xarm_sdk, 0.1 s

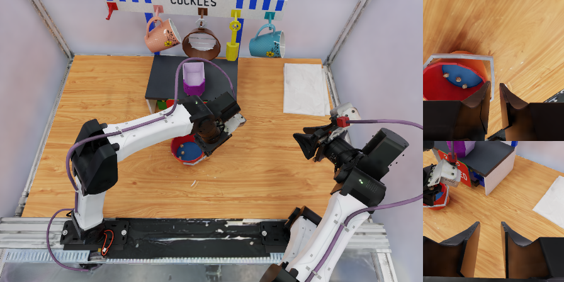R 221 -289 261, 83 53 -21, 54 -84 1, 29. L 242 -41 97, 16 -22 -96, -79 -62 1, 15. Camera -112 -39 855, 46 -1 -89, 0 -100 2
right.set_servo_cartesian([220.6, -289.1, 261.2, 178.5, -78.1, 34.0])
right.set_gripper_position(292)
left.set_servo_cartesian([242.2, -40.7, 97.4, 179.6, -15.9, -51.9])
left.set_gripper_position(145)

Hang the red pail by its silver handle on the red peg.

right.set_servo_cartesian([220.5, -288.9, 261.2, 178.8, -78.1, 33.8])
right.set_gripper_position(302)
left.set_servo_cartesian([242.5, -41.3, 94.7, 179.4, -15.8, -51.9])
left.set_gripper_position(144)
